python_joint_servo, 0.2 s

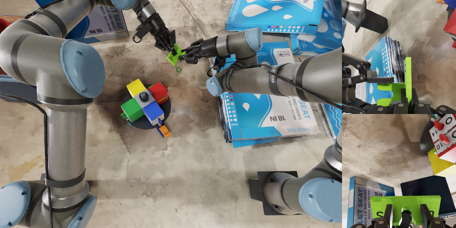R joints -58 -127 -109 15 123 -198, 588 -58 293, 21 79 -58, -93 35 14, 39. L joints -103 -145 -52 -110 45 206, 603 -18 287, -58 -58 -58, 13 63 -77, 7. Camera 75 7 945, 33 -1 -94, -1 -100 1
right.servo_j([-1.004, -2.223, -1.911, 0.257, 2.146, -3.447])
right.gripper.move(0.039)
left.servo_j([-1.792, -2.523, -0.908, -1.915, 0.784, 3.602])
left.gripper.move(0.007)

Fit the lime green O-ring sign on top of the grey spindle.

right.servo_j([-1.009, -2.219, -1.914, 0.261, 2.152, -3.447])
right.gripper.move(0.050)
left.gripper.move(0.000)
